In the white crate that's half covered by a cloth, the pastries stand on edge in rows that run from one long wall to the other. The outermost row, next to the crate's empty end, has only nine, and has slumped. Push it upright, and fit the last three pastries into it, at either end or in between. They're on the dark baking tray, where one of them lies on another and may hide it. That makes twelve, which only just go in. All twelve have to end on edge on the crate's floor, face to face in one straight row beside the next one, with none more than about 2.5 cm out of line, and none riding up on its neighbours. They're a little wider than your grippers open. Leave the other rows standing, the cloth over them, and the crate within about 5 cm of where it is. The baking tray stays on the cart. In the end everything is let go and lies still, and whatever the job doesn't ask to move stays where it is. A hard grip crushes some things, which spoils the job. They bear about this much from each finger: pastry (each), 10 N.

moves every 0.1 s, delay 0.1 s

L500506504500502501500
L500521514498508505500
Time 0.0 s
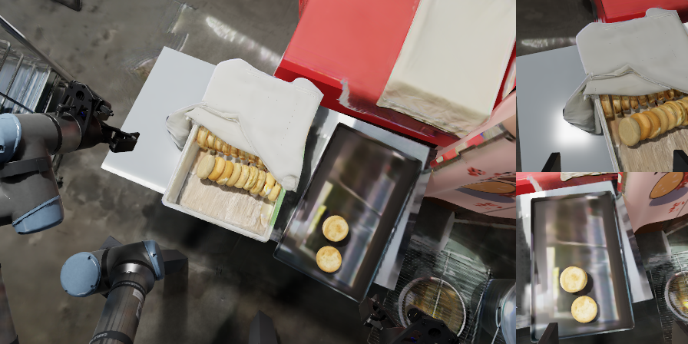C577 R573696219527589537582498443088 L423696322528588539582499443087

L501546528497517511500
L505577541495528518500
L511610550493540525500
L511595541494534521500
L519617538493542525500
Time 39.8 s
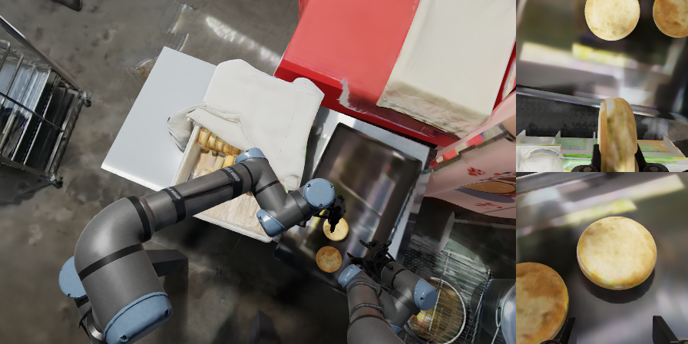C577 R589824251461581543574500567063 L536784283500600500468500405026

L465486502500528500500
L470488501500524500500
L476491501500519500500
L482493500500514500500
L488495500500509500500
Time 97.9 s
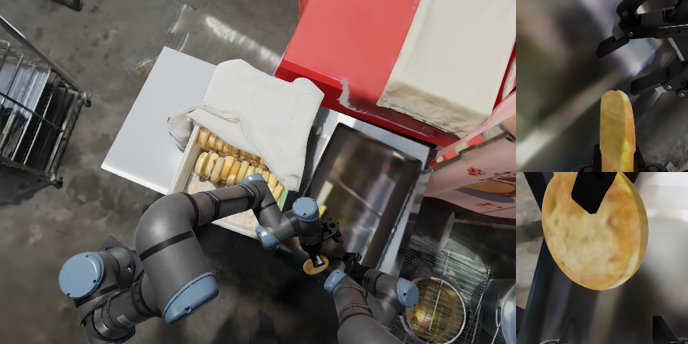C577 R570833234449583522540500592063 L551818239519585451532447421025

R509495492501515502500 L500493505518499507500
R509495492501514502500 L500494505518499507500
R508496492501513502500 L500494504517499507500
R507496493501512502500 L500494504515500506500
R508494492501513502500 L499493505518500507500
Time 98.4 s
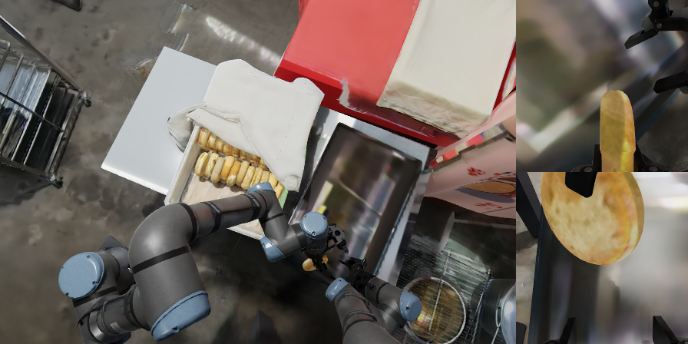C577 R573832231452582530553500585063 L551817240513594468535465413025

R508492491501514502500 L499491506522500509500
R507488493501512502500 L499490507525500510500
R505484495501508501500 L499489507528500511500
R504485498501505501500 L499491506522500509500
R502488499 L500493504515500506500
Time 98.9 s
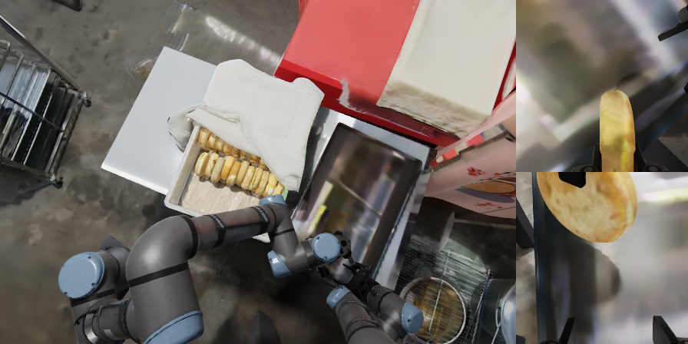C577 R575829229454581536563500578063 L550815241504599489537489408025

R501493500 L500496503509500503500
R500496500 L501498502504500501500
R500497500
hold
hold
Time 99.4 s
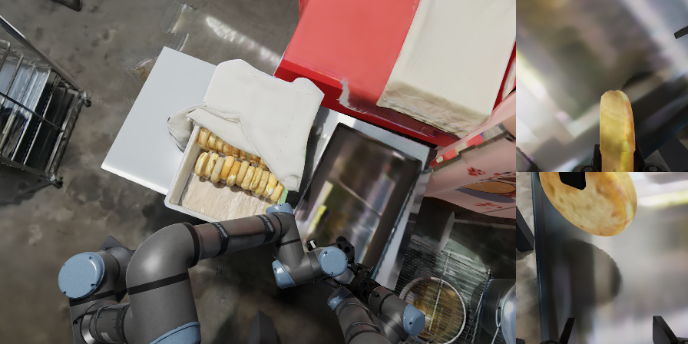C577 R575827229455581537564500577063 L550813242500600500537500407025

hold
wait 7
L499499501
L497496503500503500500
L494491508500507501500
L490485513500512501500
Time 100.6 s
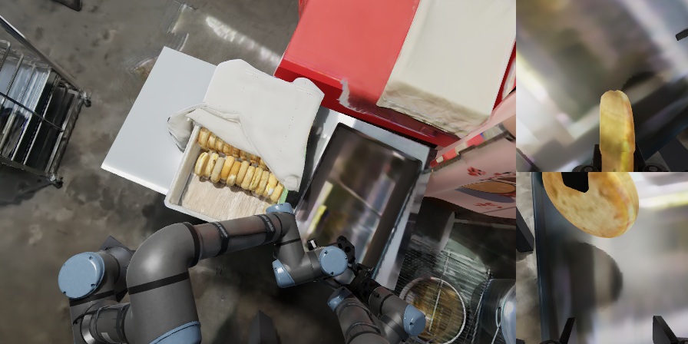C577 R575827229455581538564500577063 L551813242500600500537500407025

L486479518500517500500
L482474523500522500500
L478469526501526500500
L474466529501529500500
L470463532501532500500
